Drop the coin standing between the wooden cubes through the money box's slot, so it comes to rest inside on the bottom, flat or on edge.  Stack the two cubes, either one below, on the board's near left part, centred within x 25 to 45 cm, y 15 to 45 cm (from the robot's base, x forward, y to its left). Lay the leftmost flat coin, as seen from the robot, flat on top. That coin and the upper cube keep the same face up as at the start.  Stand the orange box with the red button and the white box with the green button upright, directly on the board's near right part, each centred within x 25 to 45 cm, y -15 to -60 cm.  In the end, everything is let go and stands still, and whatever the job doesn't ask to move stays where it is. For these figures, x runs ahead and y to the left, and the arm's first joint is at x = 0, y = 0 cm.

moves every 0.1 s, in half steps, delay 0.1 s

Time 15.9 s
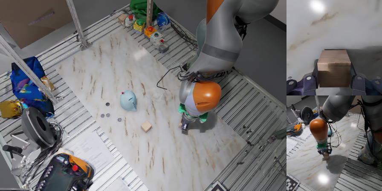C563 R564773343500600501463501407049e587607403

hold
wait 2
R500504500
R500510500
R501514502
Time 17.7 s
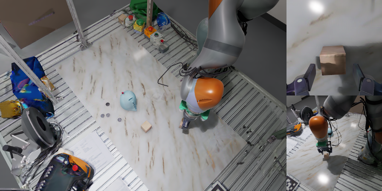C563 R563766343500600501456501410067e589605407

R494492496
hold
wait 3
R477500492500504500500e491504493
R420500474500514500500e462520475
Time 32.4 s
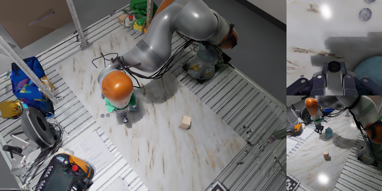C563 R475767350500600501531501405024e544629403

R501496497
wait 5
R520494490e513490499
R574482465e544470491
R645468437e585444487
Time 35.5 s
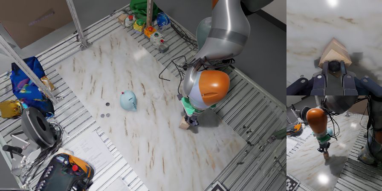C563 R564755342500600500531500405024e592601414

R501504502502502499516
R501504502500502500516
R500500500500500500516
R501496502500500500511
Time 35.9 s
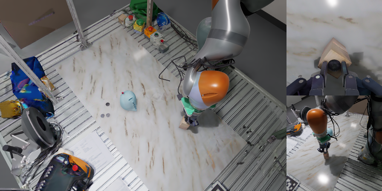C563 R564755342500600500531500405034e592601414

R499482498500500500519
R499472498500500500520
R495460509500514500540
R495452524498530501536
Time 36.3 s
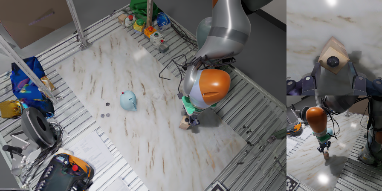C563 R564751344500600501527501404060e593600417

R493466516498520501527
R498486505498504501519
R499498498500500500505
hold
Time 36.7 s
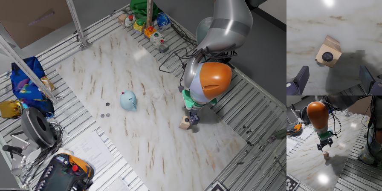C563 R563747346500600500518500402087e594599421

hold
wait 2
R488498507501502502500e502500504
R450488527502506504500e502496514
R401474560501514508500e503492529
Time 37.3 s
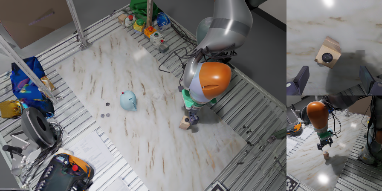C563 R562746347499600501518501402087e594599422

R354456597500524511500e506488547
R330444639503532512500e510486561
R322434678503538512500e515486567
R333430720502542510500e524486574
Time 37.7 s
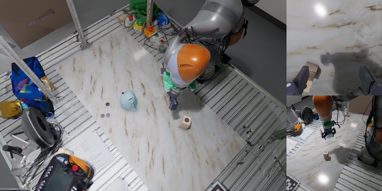C563 R534738368493600504502504400087e596597430

R359430757501546508500e533488580
R396434780500550506500e541492580
R442442792499552503500e549496577
R489454790497550499500e557500570
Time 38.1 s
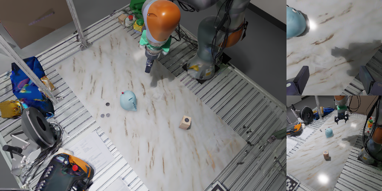C563 R509726419491599508472505404087e602595445

R532468774495550498500e560502562
R567480754491548495500e564506560
R592492720489544494500e563508554
R597502670488538496500e558510541
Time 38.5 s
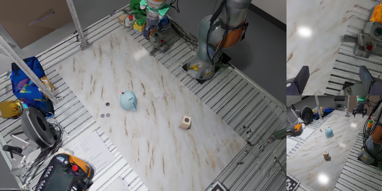C563 R518720475497600507442504419087e613595456

R592508624488530496500e551510529
R574508586490522497500e536508520
R546506548495514498500e524506512
R521502520497506499500e511502506
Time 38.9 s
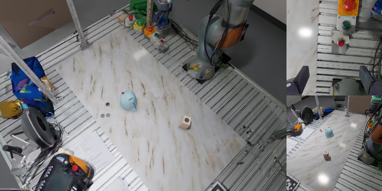C563 R532721493500600501430500428087e620597461

R506500504
hold
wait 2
R499500503e502500499
R496500506503500501500e499498492
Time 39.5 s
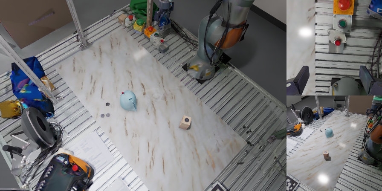C563 R533722494500600500429500429087e621597461

R491500510505500502500e492496481
R489502515507500501500e486494471
R489506520509500501500e477492464
R486510523512500502500e468492459
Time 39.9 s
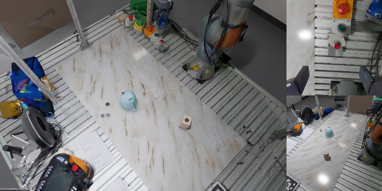C563 R531722498498600504429502429087e618596457

R485516526511500500500e459492458
R488524529510500498500e448494463
R489532532509502496500e439494467
R491542532509502494500e431496474
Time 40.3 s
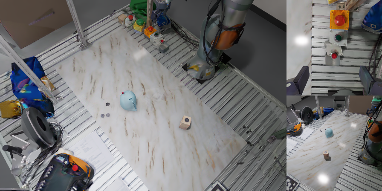C563 R528725502497599511430506429087e612595451

R494552533506500493500e425500485
R495562530503500492500e421502498
R501568528500502494500e421504508
R503576523497500493500e425508522
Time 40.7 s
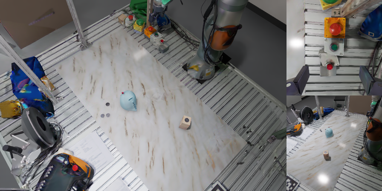C563 R525736509500599514430510429087e596595450

R507580523495502493500e427510534
R506582515491502495500e434512544
R511580511490504497500e443514551
R509576505488504498500e454516556
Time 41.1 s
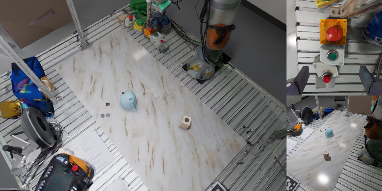C563 R525749513502599511430509429087e585597455

R509570501488502498500e461516557
R506562498489502500500e469516556
R505554496490504502500e479514550
R504544494490504502500e485512543
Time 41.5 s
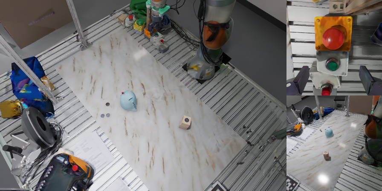C563 R526762513501600503428503430087e579600466

R504532494492502501500e489510532
R501520497e493506520
R499510498e497504510
R499504498
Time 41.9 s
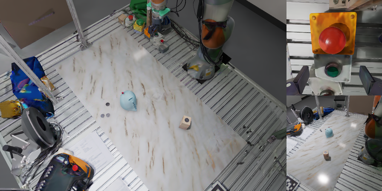C563 R526766513501600500428500431087e577601471

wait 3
R500504500
R500508500
R500508500
R501508497
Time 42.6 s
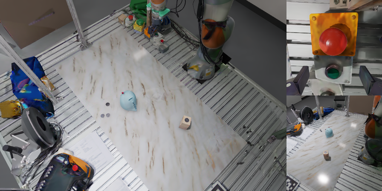C563 R526767513500600500428500431087e576601472

R501506497
R502506499
R500506500
R500506500
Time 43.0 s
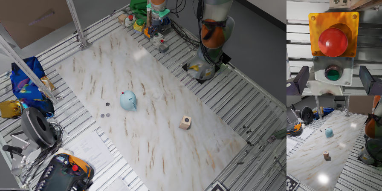C563 R526769513501600500428500431087e576602472

R500506500
R500506500
R502506499
R502506499
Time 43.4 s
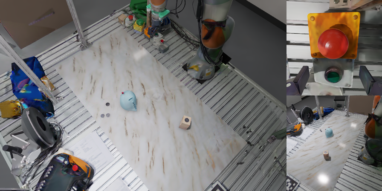C563 R526769513500600500428500431087e575602473

R502506499
R502506499
R502506499
hold
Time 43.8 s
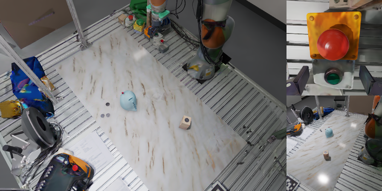C563 R526771513500600500428500431087e574602473

hold
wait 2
R500508500
R500516500
R501512497497500499460
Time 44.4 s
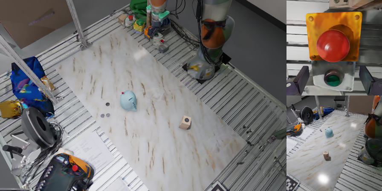C563 R526772513500600500428500431087e574603474

R501504497497500499460
R498500501500502500460
R498498501500500500460
R500498500500500500460
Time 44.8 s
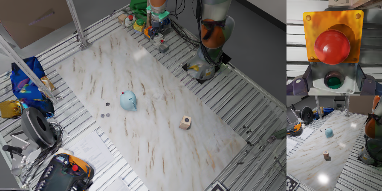C563 R526773513501600499427500431070e573603475

R500498500500500500460
R500488500
R500476500
R496452502
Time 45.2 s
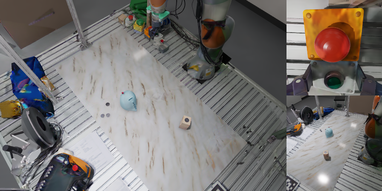C563 R527771512502600499428500431070e575602473

R495434504
R491422506
R491420506
R484414492502498504490
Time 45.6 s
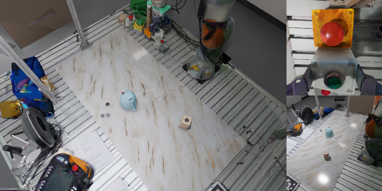C563 R527758512502600498428501431070e582599467

R477408475502494504490
R477440481502494504490
R485476495
R498496501
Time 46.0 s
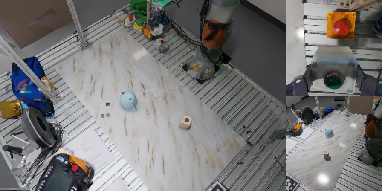C563 R525747509501600499429500429070e588597462

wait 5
R493502492500498500490e496500500
R474510474500490500490e485502500
R451522444500480500490e471506499
R437536414499470498490e458508498
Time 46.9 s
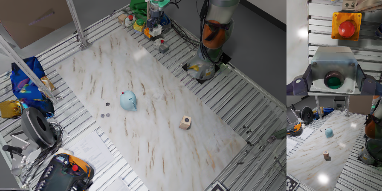C563 R520748504500600499434500425070e585597461

R428546387499462498490e447510491
R428552365499456498490e441514483
R436554349501454497490e437514472
R448556342501454497490e437516463
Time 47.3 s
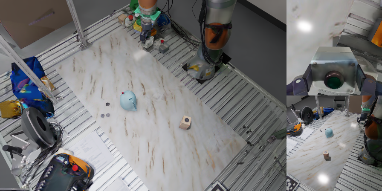C563 R507755483500600499454500411070e577599459

R464556342499454498490e441516457
R480552355499458498490e449516454
R494544375501466497490e458516456
R501534402501474497490e468512463
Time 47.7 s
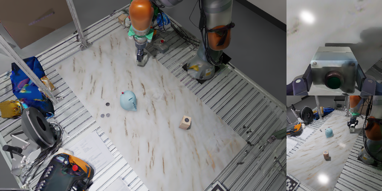C563 R499765454500600500482500402070e567602451

R503524438501482497490e479510476
R505512474501492497490e489506489
R502506495
hold
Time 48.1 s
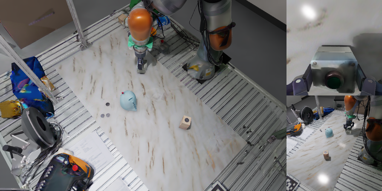C563 R499768444501600500491500400070e564603447

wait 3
R499508498
R499514498
R502516499
R502514499
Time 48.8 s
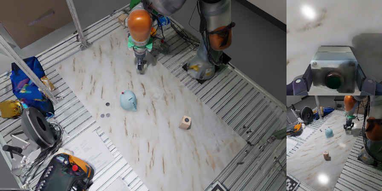C563 R499770444501600500492501400070e562604447

R504508500
R503504501
R502502499500500500517
R500500500500500500517
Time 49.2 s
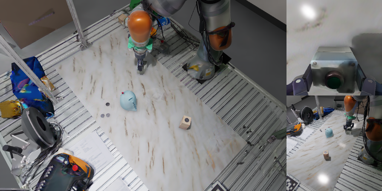C563 R499771444502600500492501400070e561604446

R502498499500500500517
R502494499500500500515
R502474499
R500452500
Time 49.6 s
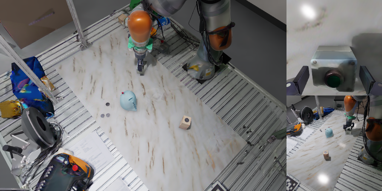C563 R500771444502600500492501400087e563604447

R493428499
R491414499
R488442498
R491476499
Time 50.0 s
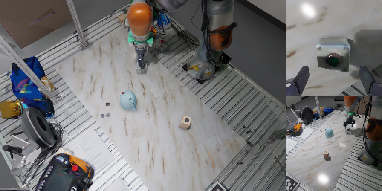C563 R499757444502600501492501400087e571600447

hold
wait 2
R499500509498502501500e502500504
R501504539498510501500e499500513
R503508581501522502500e497500525
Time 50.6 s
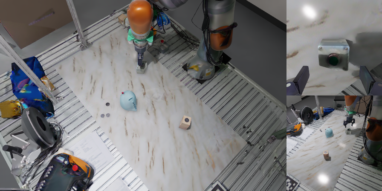C563 R499757445501600500491500400087e572600448

R510514619501532502500e497502536
R522518644500538500500e499502546
R537520664500544500500e500504552
R554524670500546500500e506504556
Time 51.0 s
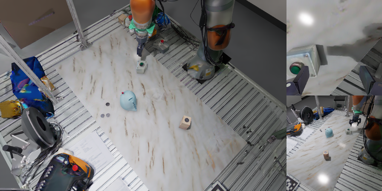C563 R502760472500600500466500406087e573600456

R571524668500548500500e512502556
R581522655500546500500e516502554
R584520636501542502500e520502548
R580518610500536500500e518502540
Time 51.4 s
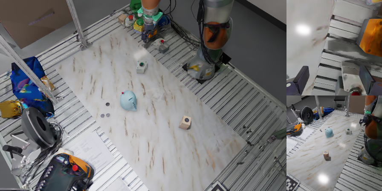C563 R514763500499600500442500418087e575601465

R567514580500528500500e515502531
R544510549500518500500e510502520
R521506520500508500500e504500509
R507504506
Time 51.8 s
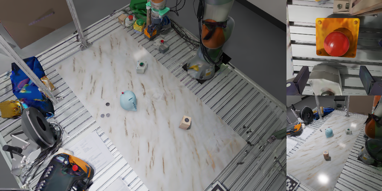C563 R525765514499600501429500429087e578601470

hold
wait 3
R499506503
R495508504
R493508505503500501500
